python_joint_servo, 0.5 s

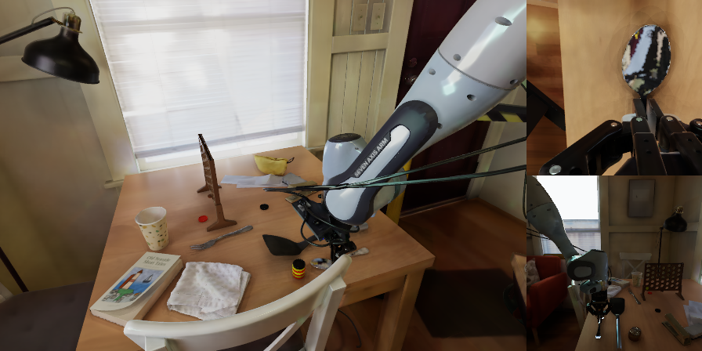R joints 21 30 -26 -128 26 152 109, 529 -67 21, -2 0 -100, 73 -69 -1, 9. Camera 422 516 584, 42 -78 -47, -89 -45 -6
arm.servo_j([0.372, 0.525, -0.458, -2.233, 0.449, 2.658, 1.905])
arm.gripper.move(0.009)

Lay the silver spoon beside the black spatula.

arm.servo_j([0.363, 0.556, -0.453, -2.181, 0.457, 2.649, 1.925])
arm.gripper.move(0.000)
